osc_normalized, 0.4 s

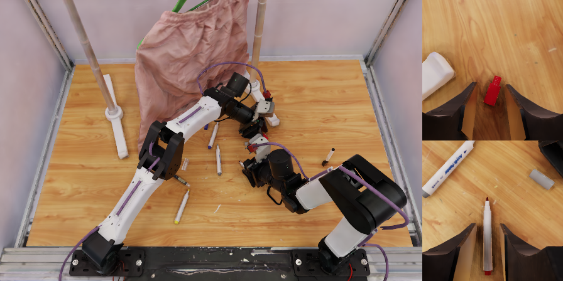R 285 -98 19, 67 57 -47, 65 -76 0, 30. L 410 -155 19, -25 -84 -49, -96 27 3, 35. Camera -171 -9 979, 50 3 -86, 0 -100 -3

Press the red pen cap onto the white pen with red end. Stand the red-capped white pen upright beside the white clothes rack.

[0.000, 0.000, 0.000, 0.000, 0.000, 0.000, 1.00, -0.002, 0.001, 0.003, 0.000, 0.000, 0.000, 1.00]
